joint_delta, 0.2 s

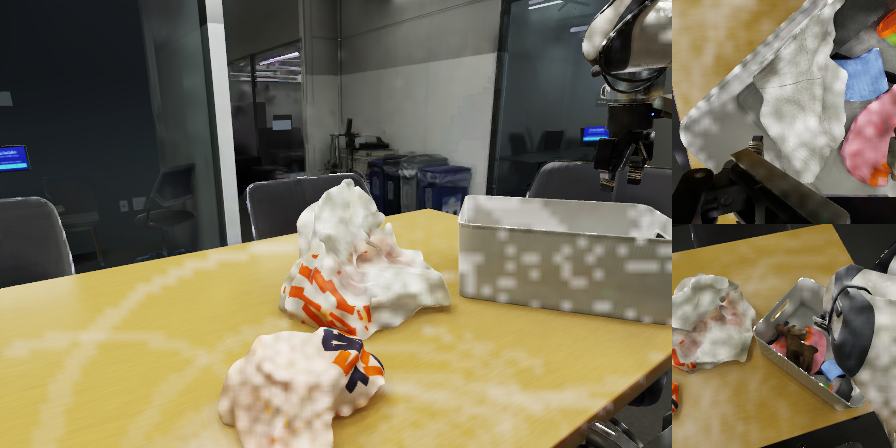R joints -14 7 -20 -124 -1 134 -33, 464 -318 208, -1 -7 -100, 0 100 -7, 88. Camera 23 558 360, 85 -45 -26, -47 -88 -1

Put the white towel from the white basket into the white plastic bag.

R492524500527516499475500
